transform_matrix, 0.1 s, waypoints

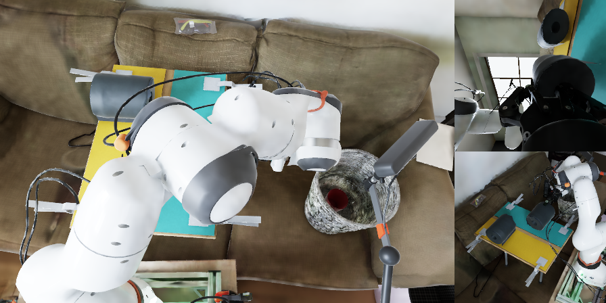R 381 -197 670, 7 100 -1, 0 -1 -100, 46. Camera 3 -204 1413, 43 -6 -90, -1 -100 6
matrix: 0.998 -0.002 0.069 0.381 -0.069 -0.008 0.998 -0.197 -0.001 -1.000 -0.008 0.670; gripper: 0.046

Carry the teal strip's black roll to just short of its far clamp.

matrix: 0.997 -0.002 0.071 0.464 -0.071 0.005 0.997 -0.208 -0.002 -1.000 0.005 0.668; gripper: 0.007
